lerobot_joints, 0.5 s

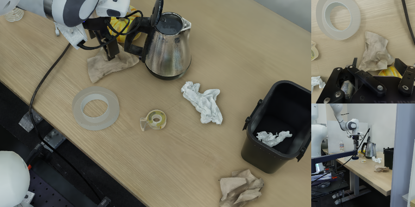R joints 50 3 -35 -137 3 142 27, 484 123 104, 0 0 -100, 28 96 0, 87. Camera 67 -395 965, 38 30 -88, 62 -78 0
{"j1.pos": 49.7, "j2.pos": 3.2, "j3.pos": -35.1, "j4.pos": -137.0, "j5.pos": 2.5, "j6.pos": 141.8, "j7.pos": 27.5, "grip.pos": 100}

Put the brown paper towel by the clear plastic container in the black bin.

{"j1.pos": 49.8, "j2.pos": 5.2, "j3.pos": -34.3, "j4.pos": -135.3, "j5.pos": 4.8, "j6.pos": 141.6, "j7.pos": 26.1, "grip.pos": 100}
